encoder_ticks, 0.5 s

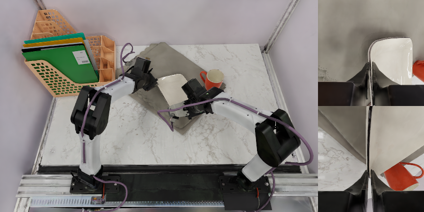R joints 36 94 65 -40 7 -74, 319 -131 89, 36 13 -92, 87 32 39, 5. L joints -25 117 81 -11 -3 -58, 468 62 64, 63 -25 -74, 37 -74 56, 4. Camera -161 20 950, 49 2 -87, 0 -100 -2
2460,3112,2783,1595,2133,1202,5,1761,3382,2972,1920,2018,1383,4

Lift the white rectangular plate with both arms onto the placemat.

2353,3251,2972,1599,2017,933,0,1795,3358,3003,1925,1914,1303,0
